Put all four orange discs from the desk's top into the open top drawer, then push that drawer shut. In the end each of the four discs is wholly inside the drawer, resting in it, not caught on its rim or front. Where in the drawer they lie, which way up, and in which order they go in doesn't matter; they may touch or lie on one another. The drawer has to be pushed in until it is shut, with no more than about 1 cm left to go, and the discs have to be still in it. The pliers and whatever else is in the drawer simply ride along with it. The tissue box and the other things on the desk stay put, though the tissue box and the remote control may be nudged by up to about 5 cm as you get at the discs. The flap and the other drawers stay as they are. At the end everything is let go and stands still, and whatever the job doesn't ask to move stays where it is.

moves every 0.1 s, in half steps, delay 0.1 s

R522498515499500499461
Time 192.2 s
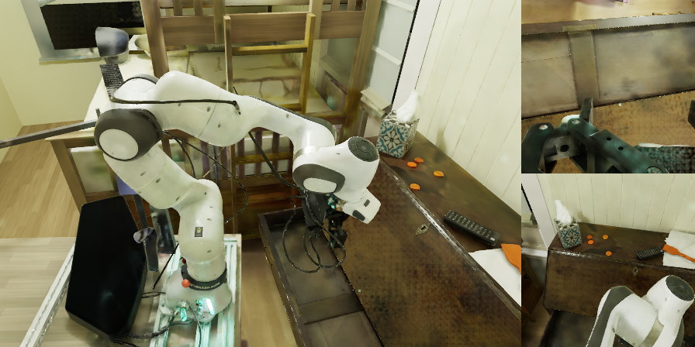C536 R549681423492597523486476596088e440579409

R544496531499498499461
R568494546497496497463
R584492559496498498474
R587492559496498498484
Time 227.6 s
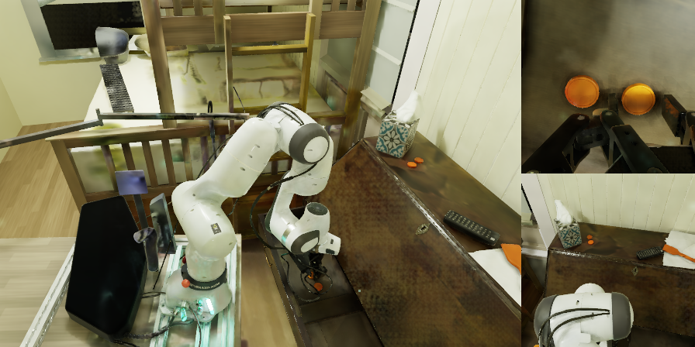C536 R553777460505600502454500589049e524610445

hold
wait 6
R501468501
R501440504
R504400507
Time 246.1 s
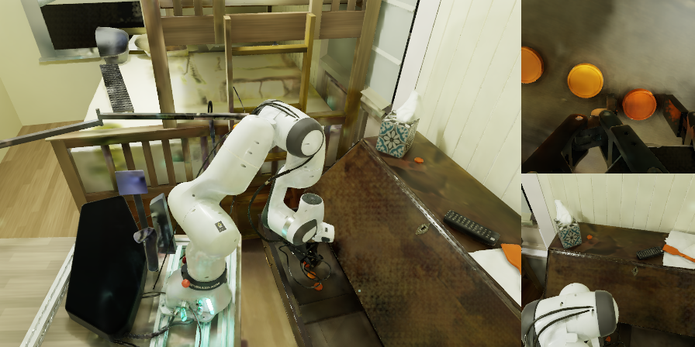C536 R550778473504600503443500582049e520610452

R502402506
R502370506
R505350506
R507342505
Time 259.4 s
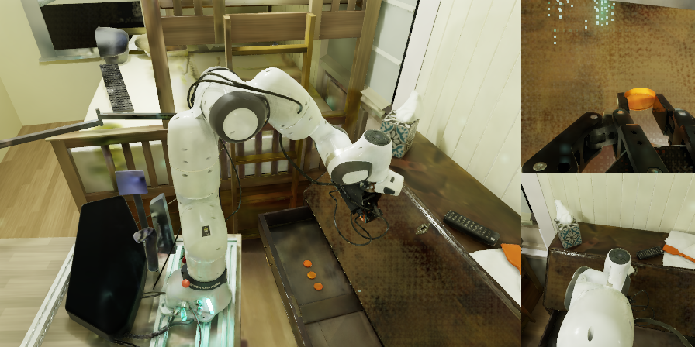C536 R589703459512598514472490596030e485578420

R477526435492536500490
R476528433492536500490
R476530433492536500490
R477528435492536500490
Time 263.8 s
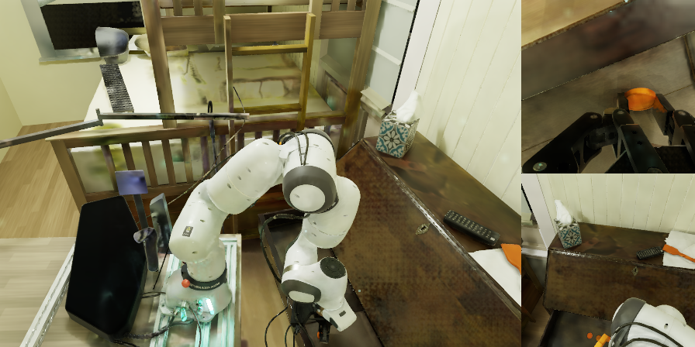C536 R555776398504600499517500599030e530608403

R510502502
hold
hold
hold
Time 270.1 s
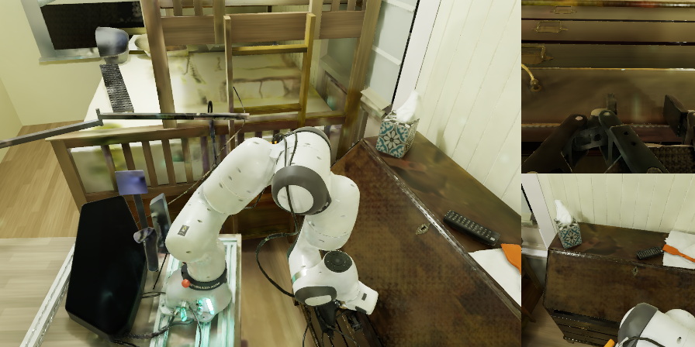C536 R578763403528596507477500597049e525604397

R555500510500500492500
R550500511502500493500
R549502510502500493500
R549500510502502493500
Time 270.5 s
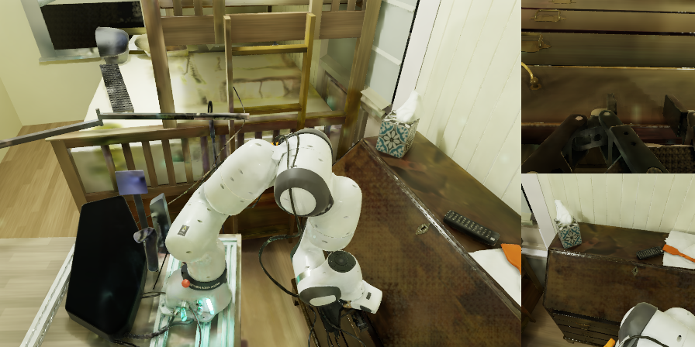C536 R583763404530595508476500597049e527605397

R546500510500502494500
R539500508
R535500506
R531500507
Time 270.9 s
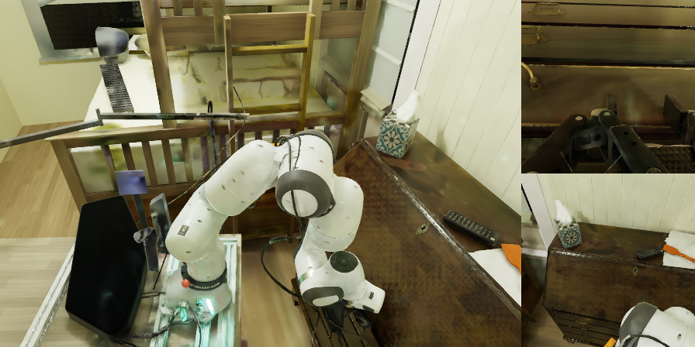C536 R585763404531595508476500597049e527606397

R529500506
R528498507
R528498507
R527498506
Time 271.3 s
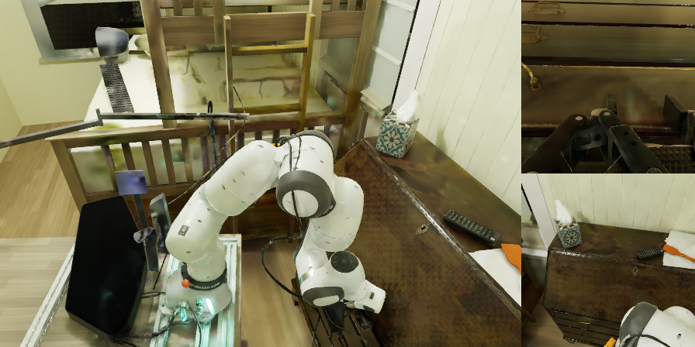C536 R586763405531595508477500597049e527607398

R521498505
R520496504
R501484499
R483470493
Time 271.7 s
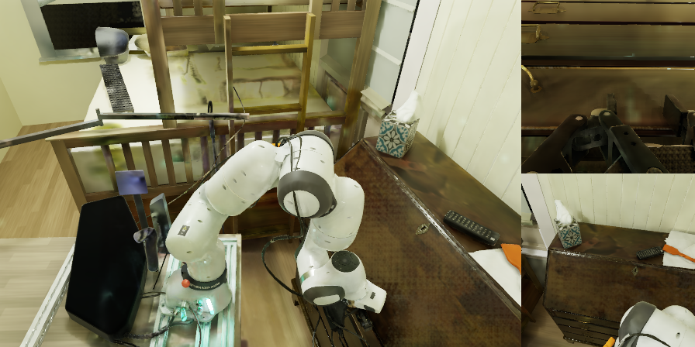C536 R586763405531595507478500597049e527606398

R454450487498496504500
R426430480497494511500
R398416473493492519500
R372410467491490526500
R388428474493492522500
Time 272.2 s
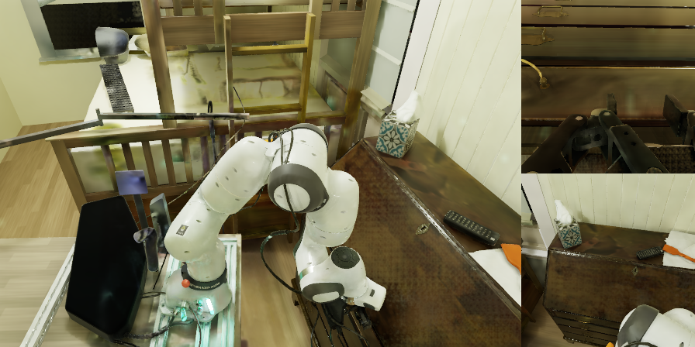C536 R581756403527596507477500597049e521600397

R409450482496492517500
R430472490497494511500
R441488497498494510500
R448494498498496510500
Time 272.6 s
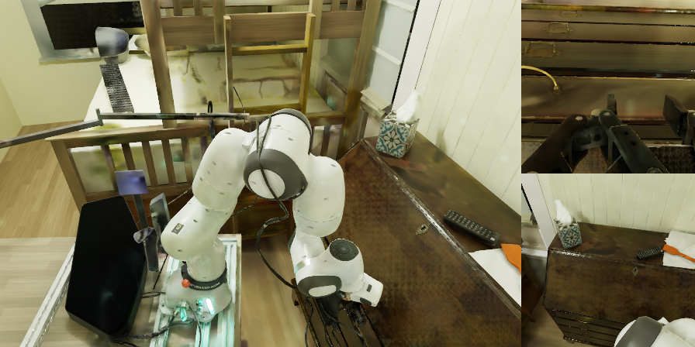C536 R576750401524597506476500597049e513593396

R452494497498496510500
R462492494497496505500
R475490493
R486492496
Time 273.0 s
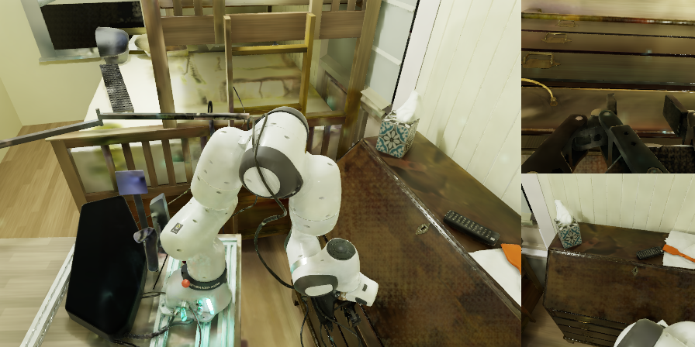C536 R570750401521598506474499597049e510591396

R495496497
R500500494
R504504496
R504506499
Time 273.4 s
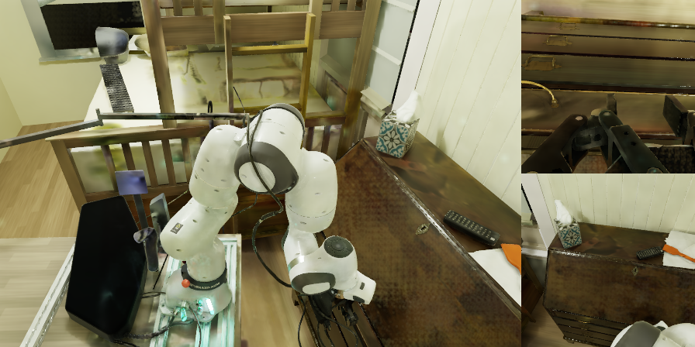C536 R569749400520598506474500596049e509590397

R504506502
R505504503
R505504503
R504504502
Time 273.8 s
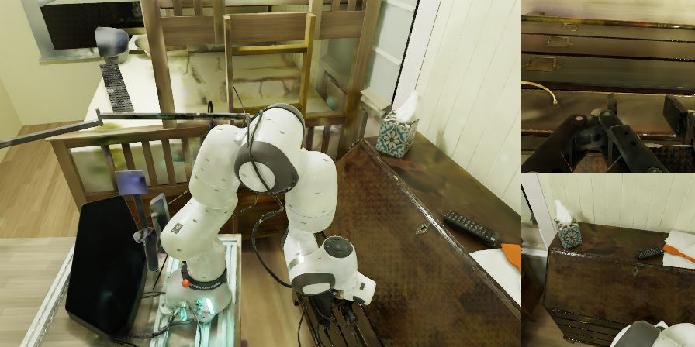C536 R569749400520598505473500596049e509590397

R506504500
R506504500
R506504500
R506504500
R504504499
R503504500
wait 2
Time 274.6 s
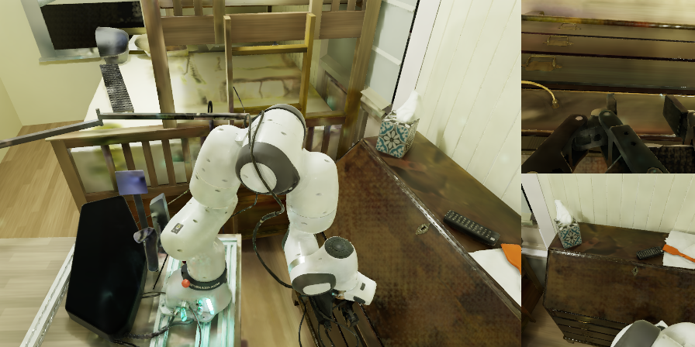C536 R570750400520598505473500596049e509590397

hold
hold
hold
hold
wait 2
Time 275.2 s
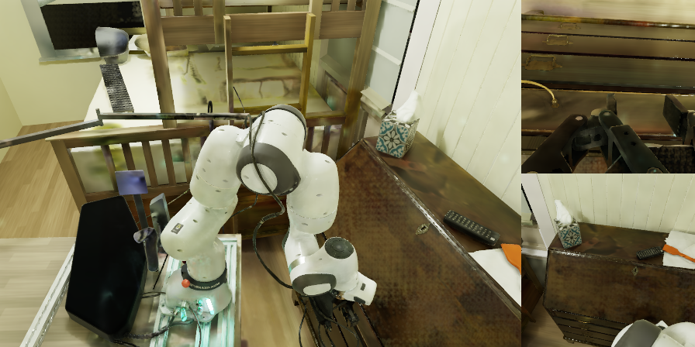C536 R570750400521598506473500596049e510591396

hold
hold
hold
hold
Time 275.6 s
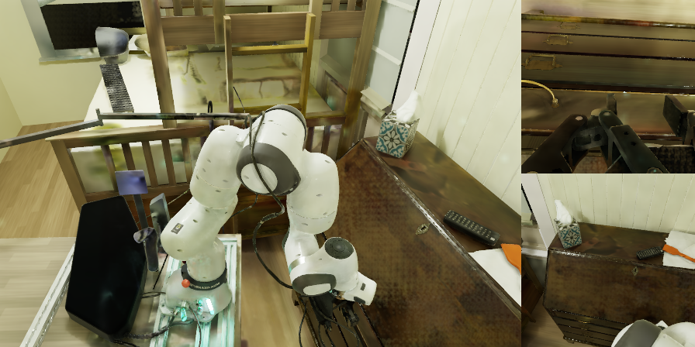C536 R570750400521598506473500596049e510591396

hold
hold
hold
hold
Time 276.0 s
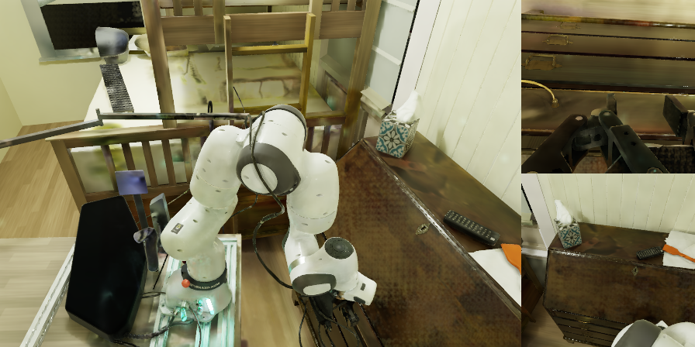C536 R570750400521598506473500596049e510591396

hold
hold
hold
hold
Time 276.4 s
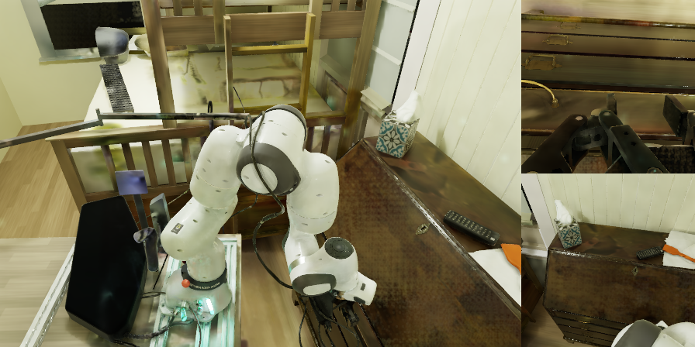C536 R570750400521598506473500596049e510591396

done
